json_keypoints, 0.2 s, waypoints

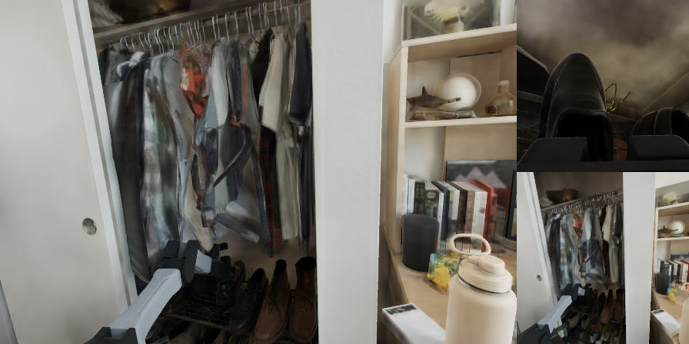R 615 286 -174, 83 16 -53, 37 -88 31, 7. Camera -111 -440 492, 79 59 -18, 59 -80 -6
{"arm": {"points": [514.6, 266.5, -111.1, 609.7, 297.9, -178.5, 619.5, 274.6, -170.3]}}

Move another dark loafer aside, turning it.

{"arm": {"points": [520.2, 270.5, -72.7, 616.2, 298.4, -139.8, 623.6, 280.8, -133.6]}}
